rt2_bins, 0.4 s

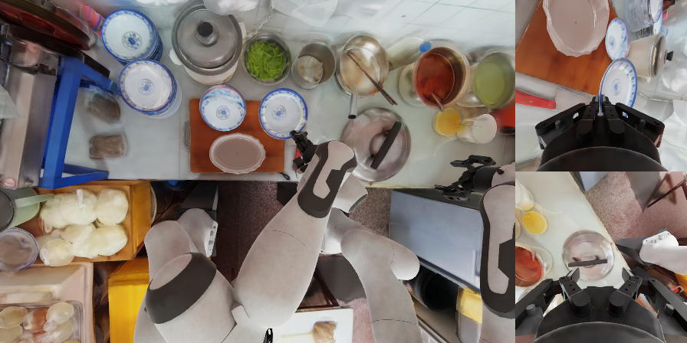R 255 -508 350, -1 0 -100, -82 57 1, 85. L 376 -61 183, 58 31 -76, 66 37 65, 5. Camera 318 185 969, -9 -14 -99, 2 -99 14

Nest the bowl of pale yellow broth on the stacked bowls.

0 128 128 128 128 128 128 0 133 173 139 128 127 152 254
